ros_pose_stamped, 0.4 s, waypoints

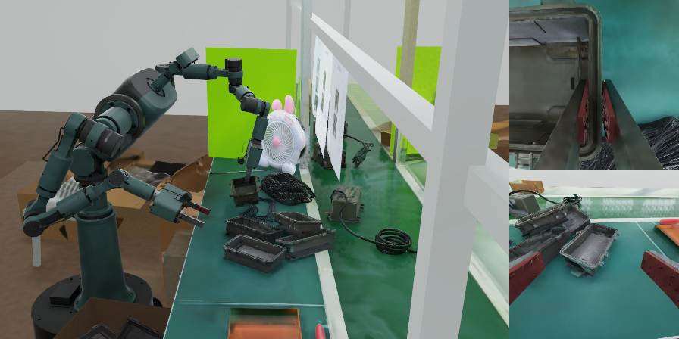R 315 -423 138, 92 -2 -40, 0 -100 4, 86. L 395 26 90, -24 -13 -96, -15 98 -10, 8. Camera 618 -1838 814, -10 93 -34, 99 10 0
right_pose: {position: {x: 0.3153, y: -0.4227, z: 0.1384}, orientation: {x: 0.837, y: 0.009, z: 0.547, w: 0.017}}
right_gripper: {position: 0.0860}
left_pose: {position: {x: 0.3952, y: 0.0262, z: 0.0901}, orientation: {x: 0.067, y: -0.988, z: 0.059, w: 0.124}}
left_gripper: {position: 0.0084}

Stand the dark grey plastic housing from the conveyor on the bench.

right_pose: {position: {x: 0.3153, y: -0.4223, z: 0.1383}, orientation: {x: 0.837, y: 0.009, z: 0.547, w: 0.016}}
left_pose: {position: {x: 0.3438, y: 0.0758, z: 0.0718}, orientation: {x: -0.065, y: -0.982, z: 0.024, w: 0.179}}
left_gripper: {position: 0.0000}
